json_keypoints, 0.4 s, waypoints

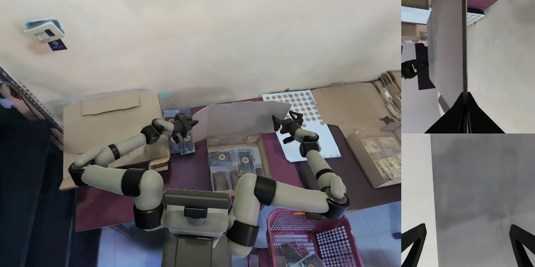R 529 -372 302, 90 35 -25, -36 93 1, 89. L 453 41 310, 55 -76 -34, 82 58 1, 3. Camera -181 -17 1263, 51 3 -86, 7 -100 1
{"right": {"points": [420.3, -413.8, 332.1, 548.3, -423.0, 301.5, 509.0, -320.9, 302.1]}, "left": {"points": [387.7, 132.4, 350.7, 462.6, 47.1, 310.0, 444.2, 34.1, 309.8]}}

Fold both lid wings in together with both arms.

{"right": {"points": [424.8, -409.4, 327.2, 552.3, -419.3, 294.6, 513.2, -316.6, 295.7]}, "left": {"points": [385.9, 131.3, 350.6, 460.4, 45.9, 309.9, 444.2, 34.2, 309.6]}}
